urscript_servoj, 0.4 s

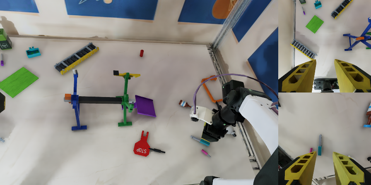R joints -16 83 53 -61 -6 -78, 222 -357 61, 0 9 -100, 88 -47 -4, 37. L joints 4 64 75 -72 2 4, 253 316 241, 47 0 -88, 0 -100 0, 42. Camera -1 -2 699, 53 -14 -84, -8 -99 12
servoj([-0.2821, 1.4402, 0.9274, -1.0670, -0.0967, -1.3596]) # right
rq_move(152) # right
servoj([0.0628, 1.1233, 1.3044, -1.2577, 0.0312, 0.0650]) # left
rq_move(141) # left

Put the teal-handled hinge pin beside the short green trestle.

servoj([-0.2654, 1.3547, 0.8504, -1.0634, 0.0080, -1.3120]) # right
